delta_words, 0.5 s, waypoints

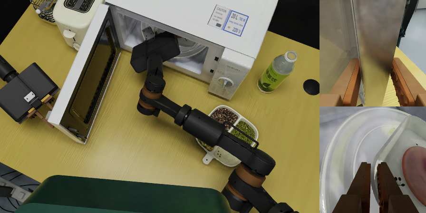R -16 803 519, -2 54 84, 89 -38 26, 5. L -285 746 217, 70 26 -67, -69 -1 -73, 21. Camera 886, 0 95 33, 100 0 0

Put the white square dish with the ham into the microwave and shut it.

R down 3 away 1 tipaway 0 close 5 L right 0 close 4
